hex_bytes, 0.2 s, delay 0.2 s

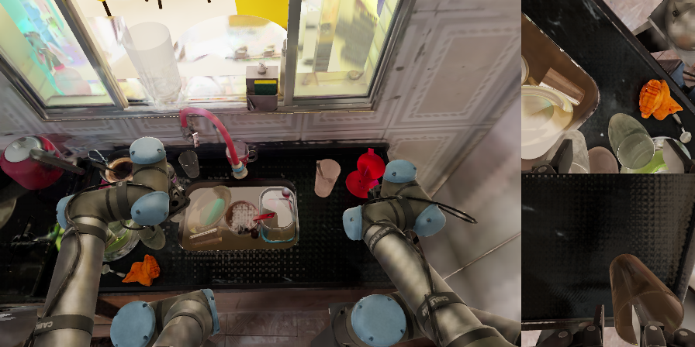R 372 968 365, 11 97 -23, 99 -10 7, 31. L -309 863 401, -12 98 -13, -68 -17 -71, 88. Camera 1179, -2 84 55, 100 2 0

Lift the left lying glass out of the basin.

7FE8027847F780A80479F800800800800800800001
